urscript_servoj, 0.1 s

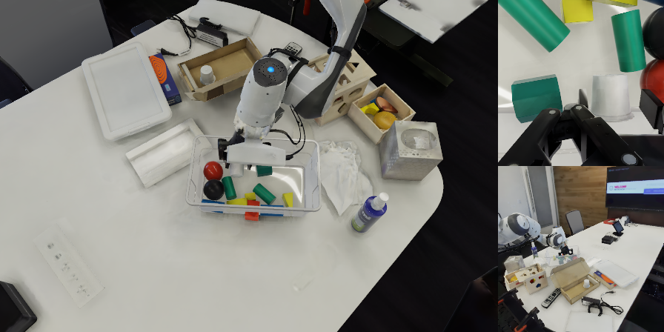R joints 31 86 -25 -49 24 142 142, 770 230 49, 23 -4 -97, 74 -64 20, 56. Camera 1058 588 941, -31 -34 -89, -74 67 0
servoj([0.5400, 1.5054, -0.4307, -0.8519, 0.4112, 2.4707, 2.4748])
rq_move(93)

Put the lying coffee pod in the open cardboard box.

servoj([0.5245, 1.5613, -0.4224, -0.8089, 0.4207, 2.5375, 2.4774])
